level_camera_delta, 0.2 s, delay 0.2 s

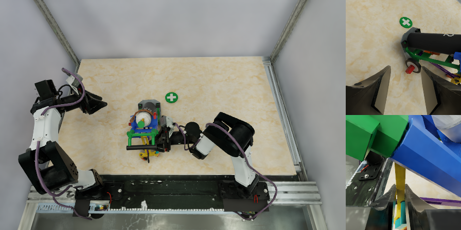R -134 830 325, -99 -9 -10, -11 22 97, 12. L -327 726 488, 77 28 57, 63 -30 -71, 49. Camera 946, -3 87 49, 100 4 0

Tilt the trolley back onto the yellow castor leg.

R464505508500531497488 L500500500500500500501
